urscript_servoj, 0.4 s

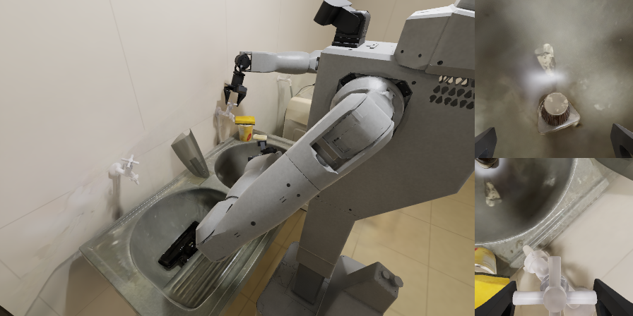R joints -78 -54 79 92 -2 16 77, 639 -205 283, 7 32 -95, 60 74 30, 59. L joints 35 36 -82 -119 68 35 -44, 390 -99 56, 49 -50 -71, -71 -71 0, 89. Camera -57 712 753, 48 -66 -58, -81 -58 0
servoj([-1.3610, -0.9467, 1.3704, 1.6101, -0.0262, 0.2767, 1.3410]) # right
rq_move(87) # right
servoj([0.6027, 0.6279, -1.4269, -2.0750, 1.1934, 0.6051, -0.7654]) # left
rq_move(2) # left

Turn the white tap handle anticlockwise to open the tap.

servoj([-1.3666, -0.9397, 1.3736, 1.6069, -0.0169, 0.2935, 1.3542]) # right
rq_move(0) # right
